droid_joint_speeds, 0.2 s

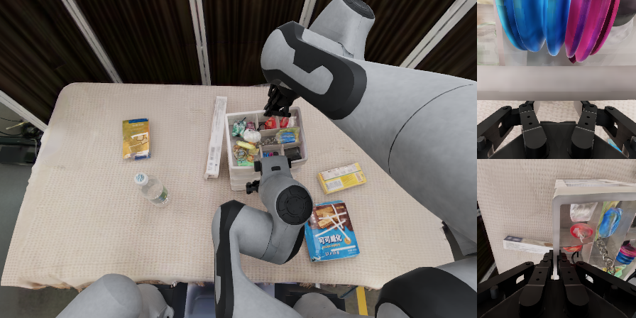R joints 10 5 0 -121 25 125 31, 540 -85 239, -4 34 -94, -99 -16 -2, 5. L joints 52 -45 -110 -142 -56 157 -69, 375 -94 86, 39 7 -92, 16 -99 0, 53. Camera 146 -14 849, 37 1 -93, 5 -100 1

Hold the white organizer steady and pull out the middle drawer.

[0.00, 0.00, 0.00, 0.00, 0.00, 0.00, 0.00, 1.00, -0.18, -0.01, 0.06, -0.07, 0.00, -0.01, -0.11, 0.27]
